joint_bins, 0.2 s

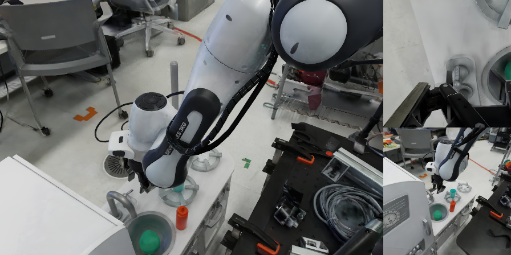R joints 2 71 6 -87 -12 171 -68, 683 109 106, 21 8 -97, -97 14 -20, 51. Camera 264 426 808, 41 -60 -68, -82 -57 0

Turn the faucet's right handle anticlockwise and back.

128 128 128 128 128 128 128 145
